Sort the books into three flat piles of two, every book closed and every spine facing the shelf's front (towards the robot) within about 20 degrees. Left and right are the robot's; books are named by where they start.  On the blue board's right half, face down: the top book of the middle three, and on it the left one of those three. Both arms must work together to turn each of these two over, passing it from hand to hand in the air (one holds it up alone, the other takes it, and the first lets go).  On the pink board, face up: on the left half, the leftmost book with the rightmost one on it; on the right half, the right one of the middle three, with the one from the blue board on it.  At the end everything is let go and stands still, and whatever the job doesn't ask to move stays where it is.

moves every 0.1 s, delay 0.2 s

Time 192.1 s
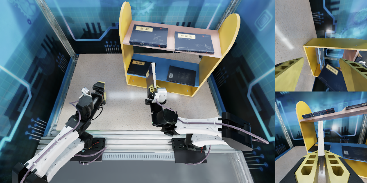C560 R521636343494486599600496505008 L449658352527525593513403522090

R528514511494519437492 L483476501493513497500
R530520514491520438492 L479477505493510497500
R533527519488522440492 L476478509496503498500
R535533522485523442492 L474478511500497500500
R538541528480523444492 L486483507
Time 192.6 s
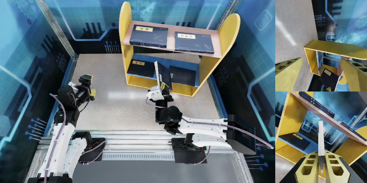C560 R534638347512489599574435483008 L434650355530531590509405530092

R539546533477524446492 L494486504
R539548534475522451492 L501488502
R537550534473521454492 L502488502502502501500
R528538526478515467492 L502488502
R520527520484510478492 L502488502
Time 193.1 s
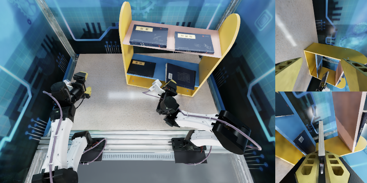C560 R551652360543497590519403488008 L431649357527532591508405531092

R508522517493503489492 L502489502
R502524519498499496492 L501495501
R500529520499498498492
R499530519500497499492
R499525513500497499492
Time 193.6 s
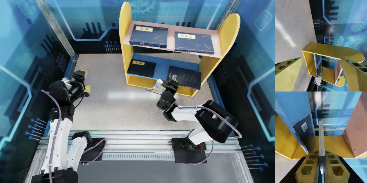C560 R558664366553500585501400499008 L431646357528530591510405528092

R498522509500497499492
R497516505499496499492
R497517503498496498492
R498515502497496498492
R498513502497497498492
